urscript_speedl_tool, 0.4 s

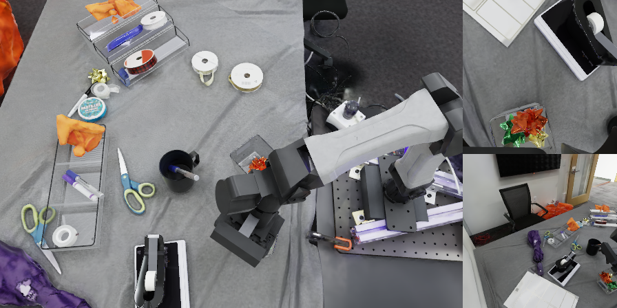R 43 739 208, -29 92 -25, -83 -12 54, 61. Camera 886, 1 89 45, 100 -1 0

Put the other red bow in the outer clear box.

speedl(in_tool([0.004, -0.002, 0.001, 0.02, 0.01, -0.04]), a=5)
rq_move(47)
